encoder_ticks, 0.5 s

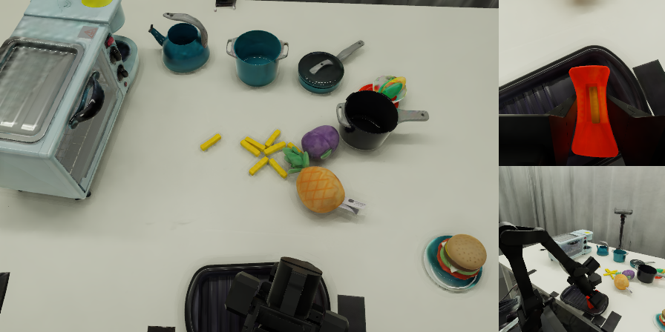R joints -3 85 30 -6 1 3, 300 -20 47, 48 -4 -88, -11 -99 -1, 31. Camera 149 2 769, 47 15 -87, 30 -95 0
2012,3015,2387,1979,2061,2085,31

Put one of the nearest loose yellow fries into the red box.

2017,3013,2390,1967,2067,2088,56
